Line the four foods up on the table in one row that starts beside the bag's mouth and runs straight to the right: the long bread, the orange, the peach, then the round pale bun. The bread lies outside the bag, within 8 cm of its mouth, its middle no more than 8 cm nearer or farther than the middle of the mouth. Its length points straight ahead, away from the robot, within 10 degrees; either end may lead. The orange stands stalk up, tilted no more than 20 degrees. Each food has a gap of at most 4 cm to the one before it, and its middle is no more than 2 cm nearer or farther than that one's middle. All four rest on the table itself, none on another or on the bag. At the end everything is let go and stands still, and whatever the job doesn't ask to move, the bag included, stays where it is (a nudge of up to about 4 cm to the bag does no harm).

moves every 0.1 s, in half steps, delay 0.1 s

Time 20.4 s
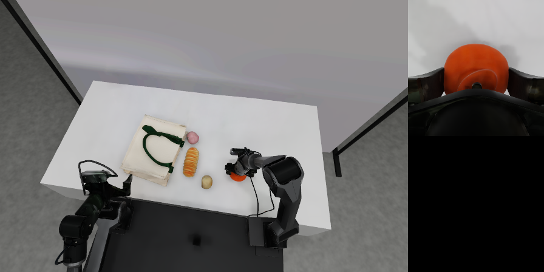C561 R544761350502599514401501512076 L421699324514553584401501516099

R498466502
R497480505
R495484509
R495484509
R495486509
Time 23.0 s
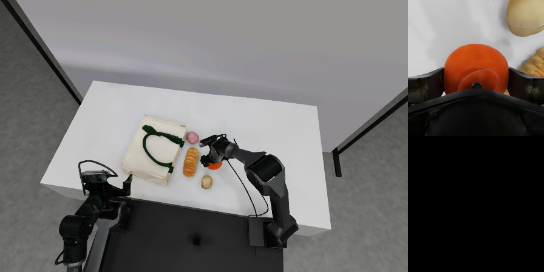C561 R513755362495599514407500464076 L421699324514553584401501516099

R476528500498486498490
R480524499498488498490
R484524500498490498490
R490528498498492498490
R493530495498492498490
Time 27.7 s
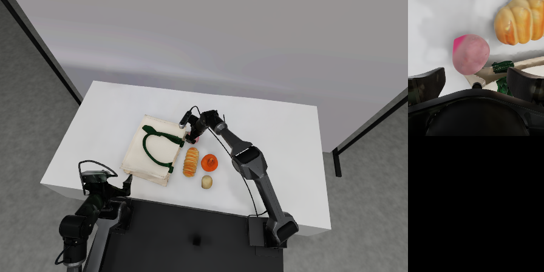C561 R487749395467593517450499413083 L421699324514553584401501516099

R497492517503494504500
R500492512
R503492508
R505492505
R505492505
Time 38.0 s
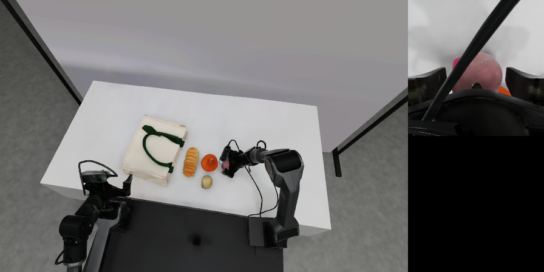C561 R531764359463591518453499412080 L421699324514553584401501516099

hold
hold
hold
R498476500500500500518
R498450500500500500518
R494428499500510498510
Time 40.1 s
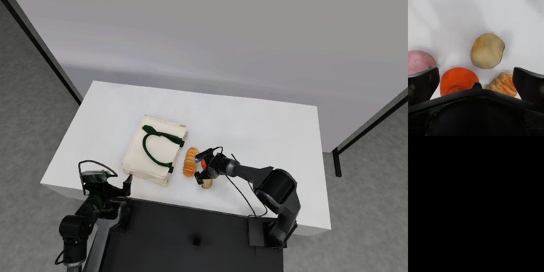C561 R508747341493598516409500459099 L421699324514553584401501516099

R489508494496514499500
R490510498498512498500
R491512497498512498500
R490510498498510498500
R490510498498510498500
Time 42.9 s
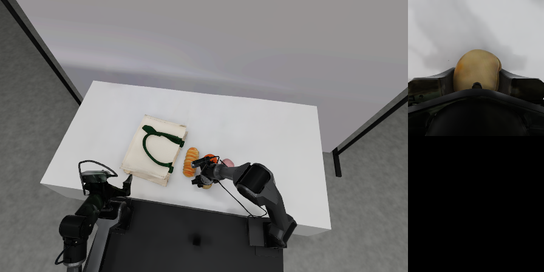C561 R505765340498599514404502473047 L421699324514553584401501516099

R503508495500500500483
R503506495500500500483
R503506495498500500483
R504500497
R504494497
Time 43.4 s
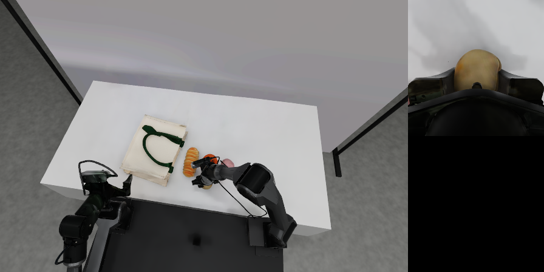C561 R505765339497599514404501473046 L421699324514553584401501516099

R502470498
R502448498
R502452498
R498464500
R495478505
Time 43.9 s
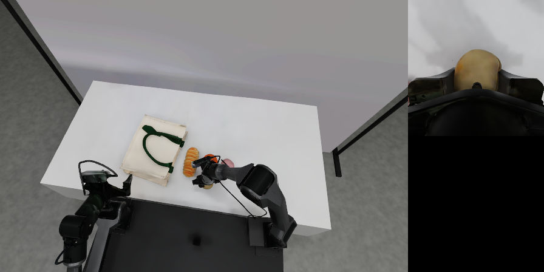C561 R506761338498599513404502472046 L421699324514553584401501516099

R495482505
R493482505
R491482507
R493486507
R495490505
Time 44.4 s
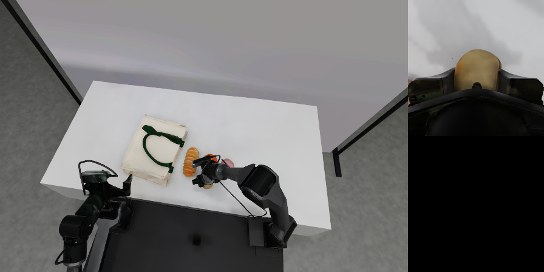C561 R505760338498599513404501472045 L421699324514553584401501516099

R498494502
hold
hold
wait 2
R502476502500498500490
R502452502500496500490
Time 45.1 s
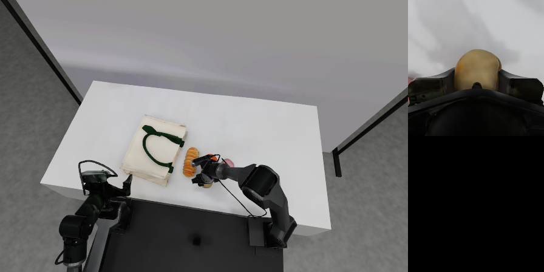C561 R505758339497599513404501472045 L421699324514553584401501516099

R519430507500490500490
R534418513500484500490
R556434522500482498490
R569452526500482498490
R573468525500484498490
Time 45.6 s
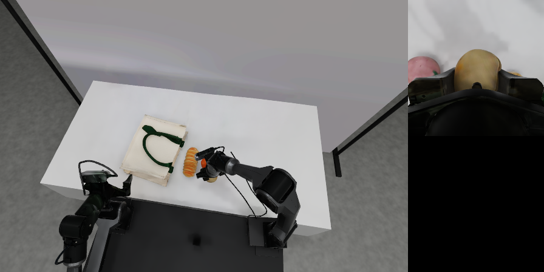C561 R511744342495599514406500465045 L421699324514553584401501516099

R579486524498484498490
R584498521498484498490
R584506521498484498490
R582512522498484498490
R581516526498482498490
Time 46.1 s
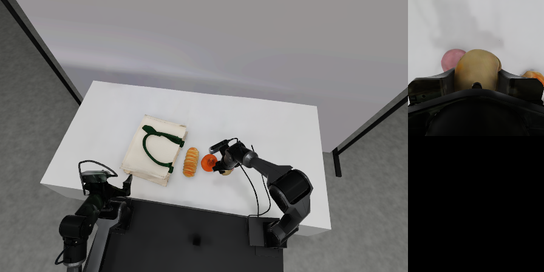C561 R527741349494599512410500456045 L421699324514553584401501516099

R577518527500482498490
R573530527502482500490
R571544527500484500490
R567552526500484500490
R556568520498484500490
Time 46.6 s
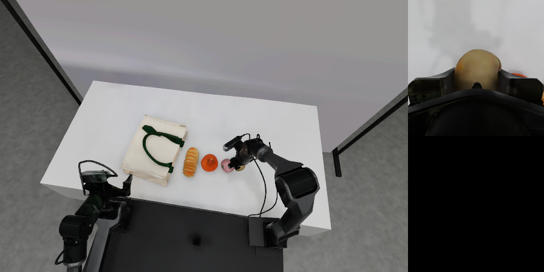C561 R542744355492599512415500447045 L421699324514553584401501516099

R544574511498484500490
R533572507500486498490
R521554503500492498490
R512548498500494498490
R506546497
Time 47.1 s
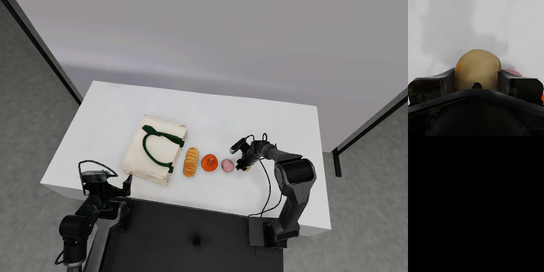C561 R550754358491599511421499439045 L421699324514553584401501516099

R505548495498496500490
R505544493
R505538493498496498490
R505528491
R505528491
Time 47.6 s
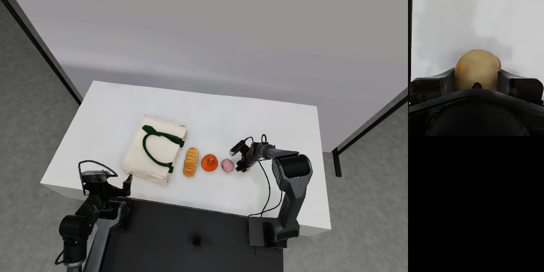C561 R550759359490599511422499437045 L421699324514553584401501516099

R505530491
R502534490
R502532490
R502526490
R502520490
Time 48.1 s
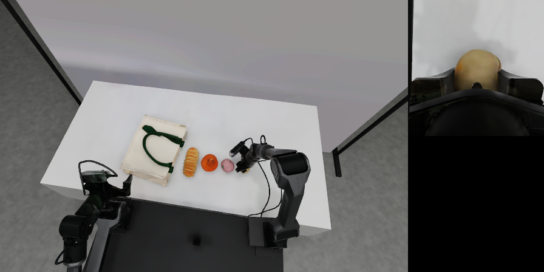C561 R550762359490599511423499437045 L421699324514553584401501516099

R502518490
R502516490
R502516490
R502514490
R501508494
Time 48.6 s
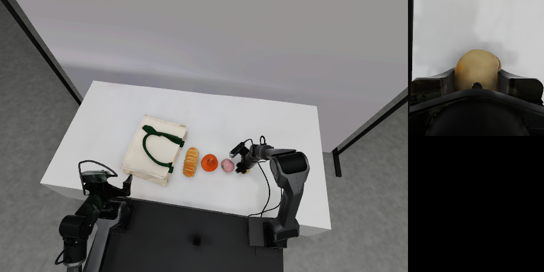C561 R551764358491599510422499437045 L421699324514553584401501516099

R500504498
hold
hold
R498500500500500500530
R500500500500500500530
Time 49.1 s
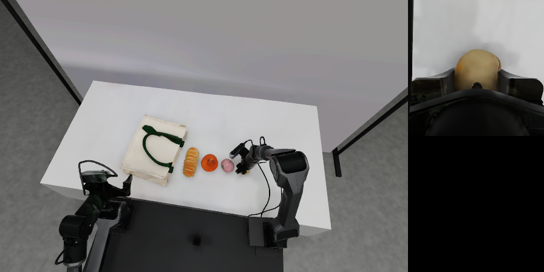C561 R551765358491599510422499437049 L421699324514553584401501516099

R500500500500500500521
hold
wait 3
R500476500
R500452500
R500420500
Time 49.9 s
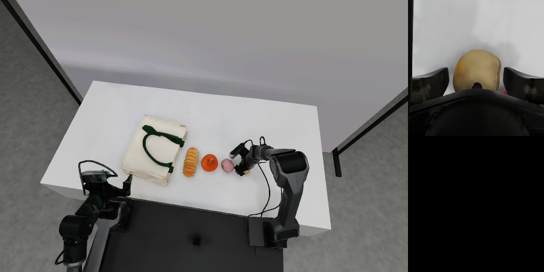C561 R551764358491599510422499437073 L421699324514553584401501516099

R500396500
R509380493500500500526
R522374483500500500526
R536386468500500500514
R542402459
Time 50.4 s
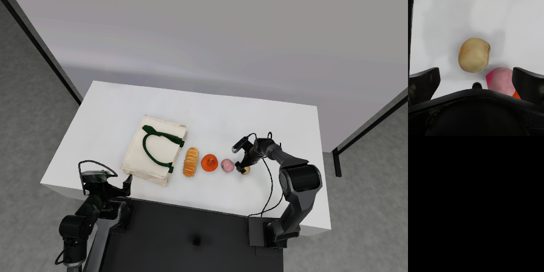C561 R552744356490599510423498437098 L421699324514553584401501516099

R532436471
R521466481
R512488488
R509492495
R510492496
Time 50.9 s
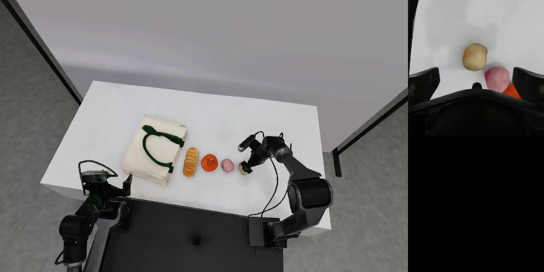C561 R555735352489599510422498437098 L421699324514553584401501516099

R508492497
R506494497
R504496497
hold
hold
hold
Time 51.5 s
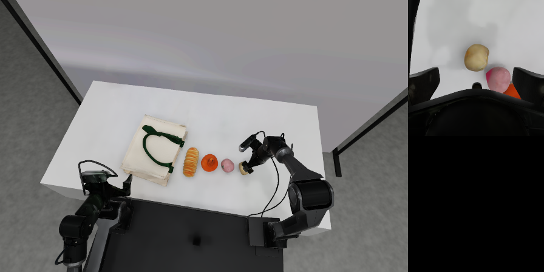C561 R556734352490599510422499437098 L421699324514553584401501516099

hold
hold
hold
hold
hold
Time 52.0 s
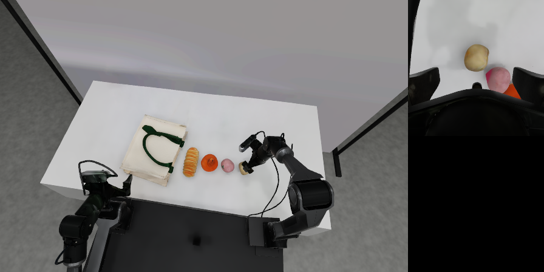C561 R556734352490599510422499437098 L421699324514553584401501516099

hold
hold
hold
hold
hold
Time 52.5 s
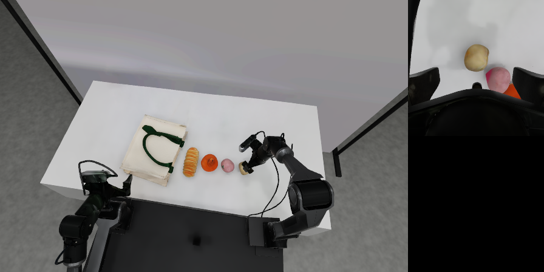C561 R556734352490599510422499437098 L421699324514553584401501516099

hold
hold
hold
hold
hold
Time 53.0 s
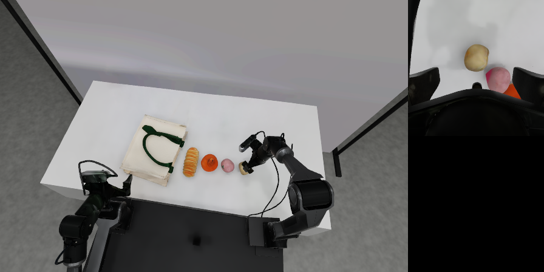C561 R556734352490599510422499437098 L421699324514553584401501516099

done
